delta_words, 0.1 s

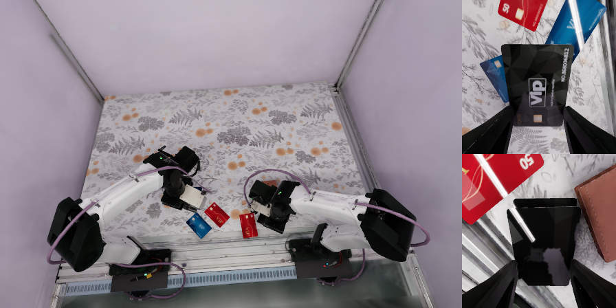R 139 883 231, 3 100 -1, 41 -1 91, 53. L -188 822 291, 0 100 0, -33 0 -95, 53. Camera 912, -2 87 50, 100 2 0

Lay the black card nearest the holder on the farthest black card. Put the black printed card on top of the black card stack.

R left 3 down 6 away 1 cw 1 tipleft 1 close 15 L close 15
